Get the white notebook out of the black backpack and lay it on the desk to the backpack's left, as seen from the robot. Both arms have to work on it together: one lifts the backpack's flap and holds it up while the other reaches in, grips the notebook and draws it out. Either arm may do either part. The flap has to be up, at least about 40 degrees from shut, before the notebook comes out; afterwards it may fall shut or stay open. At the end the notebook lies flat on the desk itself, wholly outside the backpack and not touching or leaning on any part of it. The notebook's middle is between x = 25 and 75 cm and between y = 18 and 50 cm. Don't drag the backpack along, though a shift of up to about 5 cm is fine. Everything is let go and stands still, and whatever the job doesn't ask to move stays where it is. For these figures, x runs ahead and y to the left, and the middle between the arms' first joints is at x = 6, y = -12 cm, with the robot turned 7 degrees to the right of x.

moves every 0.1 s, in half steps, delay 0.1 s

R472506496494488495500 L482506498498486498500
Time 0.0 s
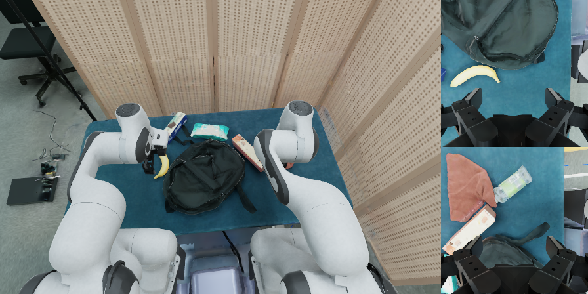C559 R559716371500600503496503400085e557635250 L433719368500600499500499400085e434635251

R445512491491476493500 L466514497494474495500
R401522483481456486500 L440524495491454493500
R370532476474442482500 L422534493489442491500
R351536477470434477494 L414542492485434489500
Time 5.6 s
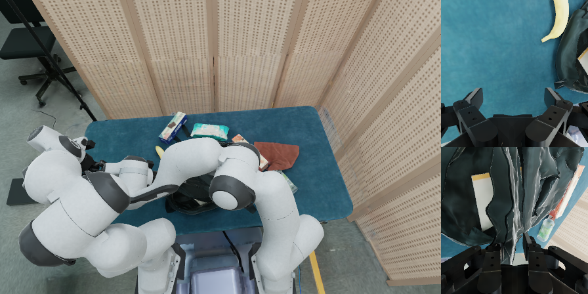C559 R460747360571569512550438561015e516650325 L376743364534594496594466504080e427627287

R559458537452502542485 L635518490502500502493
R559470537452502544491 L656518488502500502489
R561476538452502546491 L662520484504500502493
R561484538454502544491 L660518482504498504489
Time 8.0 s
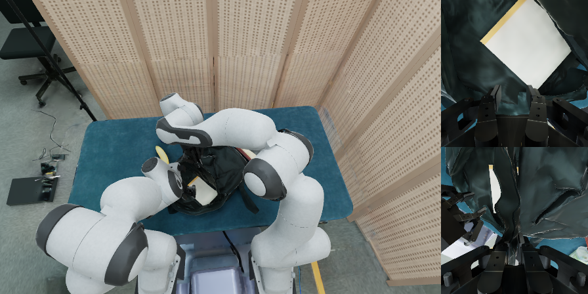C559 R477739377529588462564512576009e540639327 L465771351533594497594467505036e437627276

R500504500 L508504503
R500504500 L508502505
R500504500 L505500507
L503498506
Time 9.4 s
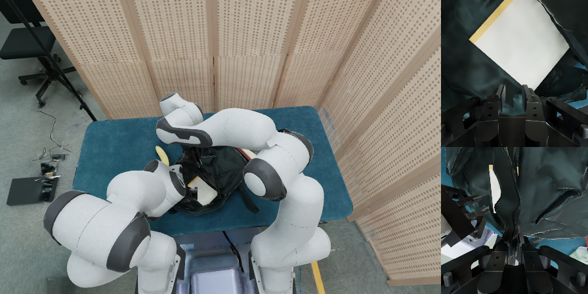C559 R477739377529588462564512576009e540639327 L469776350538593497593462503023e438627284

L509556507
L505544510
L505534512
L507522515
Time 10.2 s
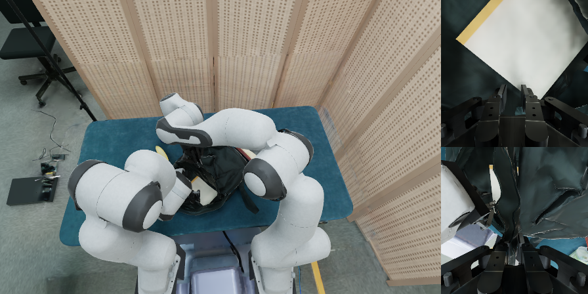C559 R477739377529588462564512576009e540639327 L471785351541591496591459505021e441628302

L516496524503478470500
L516496524503478468500
L516494526503476468500
L516498527505476468500
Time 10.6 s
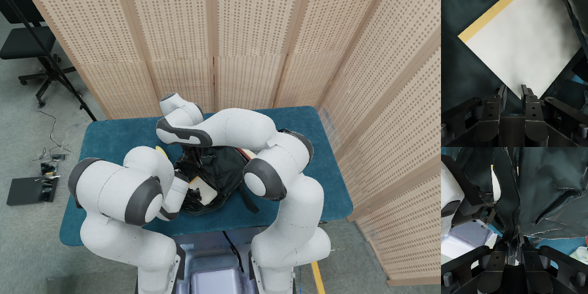C559 R477739377529588462564512576009e540639327 L473785353551586503585449514021e441629305

L515504529505476466500
L512504525504484474500
L508502521504490482500
L508500519503496488500
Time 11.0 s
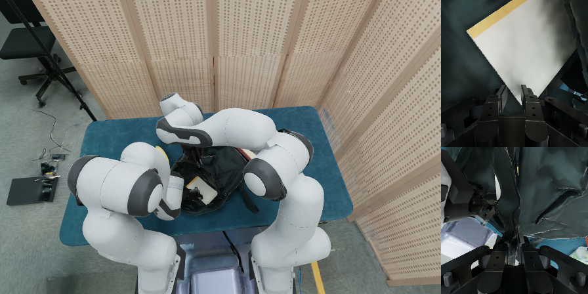C559 R477739377529588462564512576009e540639327 L475785355561579510576439522021e440629308

L509498517503498492500
L509496517501498492500
L507498515501498492500
L507498515501498492500
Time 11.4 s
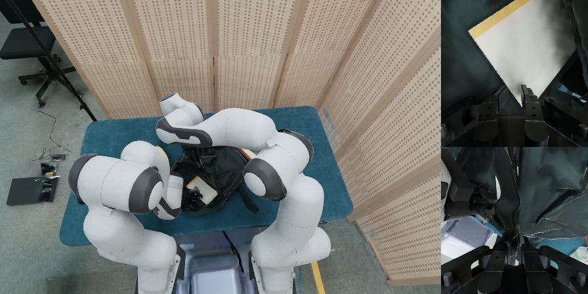C559 R477739377529588462564512576009e540639327 L475785355562578511575438522021e440630310

L505498512
L501500508
L500500504
hold
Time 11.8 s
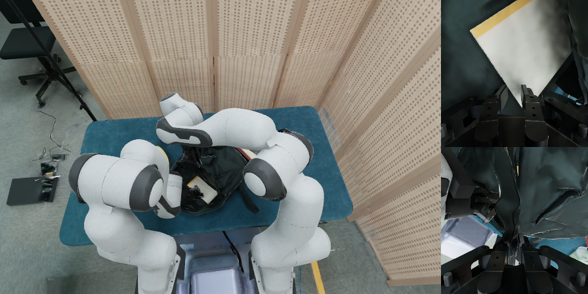C559 R477739377529588462564512576009e540639327 L476785357564576512573436523021e439630311

hold
hold
hold
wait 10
L498500500500500502490
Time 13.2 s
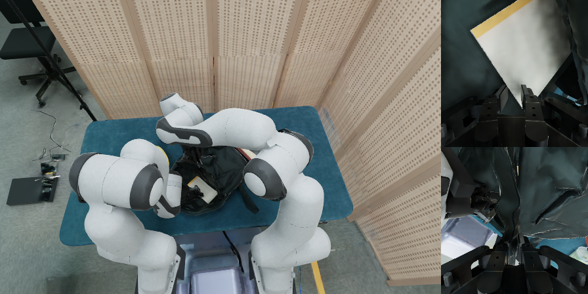C559 R477739377529588462564512576009e540639327 L476785357564576512573435523021e439630311

L498502500500500502490
L498502500500500502482
L496506498500502502488
L496504496500502502488
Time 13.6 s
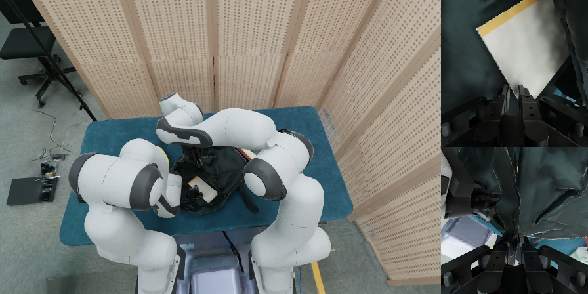C559 R477739377529588462564512576009e540639327 L476785358564576512573435522013e439630311

L496504496500500502488
L496500496500500498490
L494494495499500494490
L492478495499498484490
L493462493500496474490
L491442489501494470490
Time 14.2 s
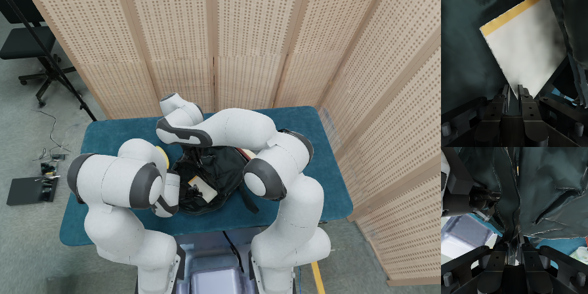C559 R477739377529588462564512576009e540639327 L475784358567573512570432522011e438630311

L491426483503494468490
L495436484502496478491
L501450484501496486491
L507464485499496492492
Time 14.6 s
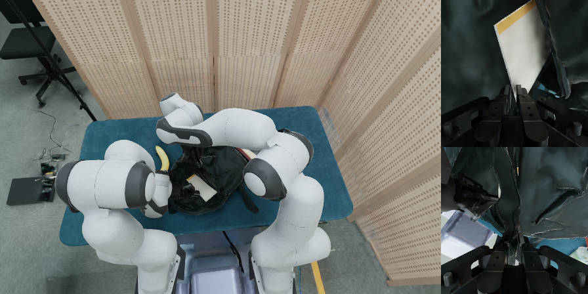C559 R477739377529588462564512576009e540639327 L473778358575564514561424522008e434629308

L513472487499498494493
L511476487
L511478489
L509482491
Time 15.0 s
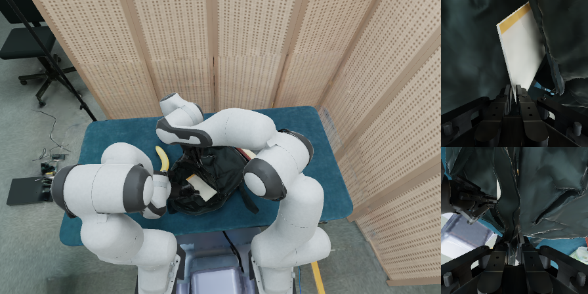C559 R477739377529588462564512576009e540639327 L473776357576563514559423522007e434628305

L507486493
L504492496
L502496498
hold
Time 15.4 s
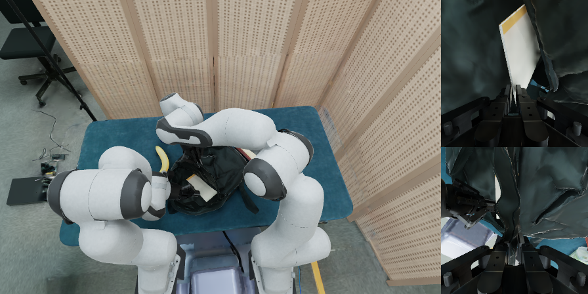C559 R477739377529588462564512576009e540639327 L474774356577562515558422523007e434628302

L502504500
L502504500
L502504500
L502504500
L502504500
L502504502
L500506502
L500506502
L496500500494498497493
L494494495488496495493
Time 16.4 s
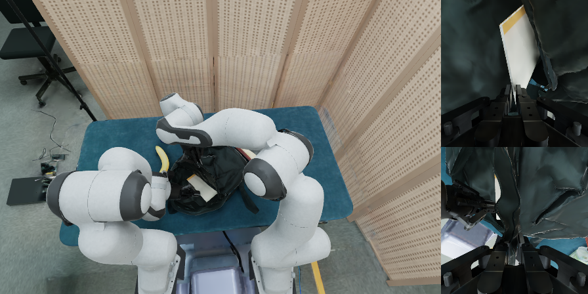C559 R477739377529588462564512576009e540639327 L474773356577562514558422523007e434627301

L491486493485494491493
L487482493485492489493
L480476494485492489493
L478472494485490487494
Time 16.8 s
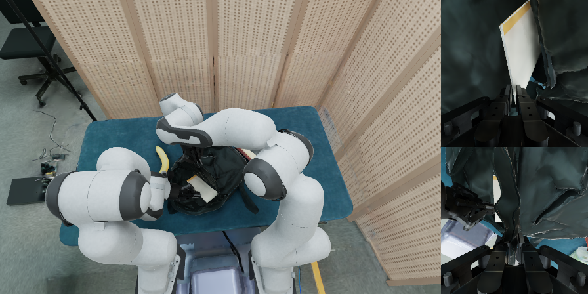C559 R477739377529588462564512576009e540639327 L474773355579560511555422529007e433627301

L473466490485488485494
L469462485485488483494
L460456474485488483494
L455452466486488481494
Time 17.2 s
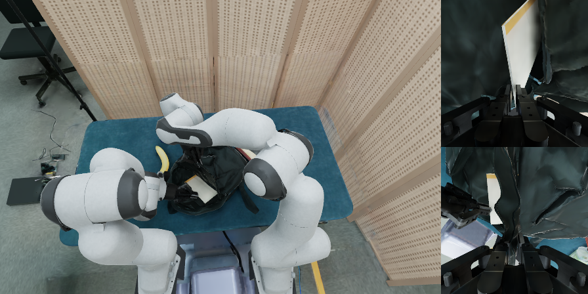C559 R477739377529588462564512576009e540639327 L471770353583556508549422538006e431627300

L445450461491492483494
L438450456497494486494
L436460454505496484494
L436468452512498483494
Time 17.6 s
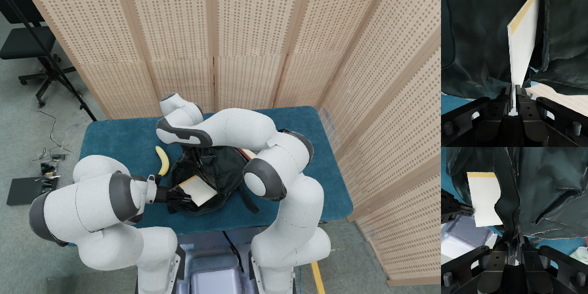C559 R477739377529588462564512576009e540639327 L464765347586550505543421544006e428627295

L442486451518498482494
L446500451524498480494
L454514456524496480495
L460528458522496480495
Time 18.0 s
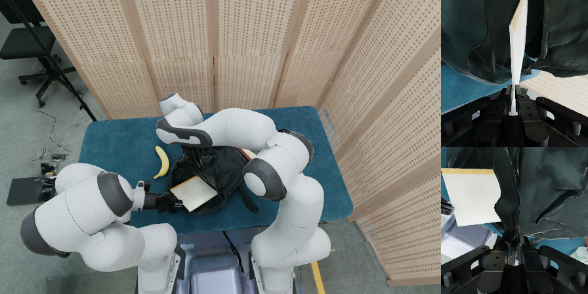C559 R477739377529588462564512576009e540639327 L455763340590543508537416539005e425627293

L465536465520498482495
L466540471518500483495
L471534483513500487516
L476528494509500491516
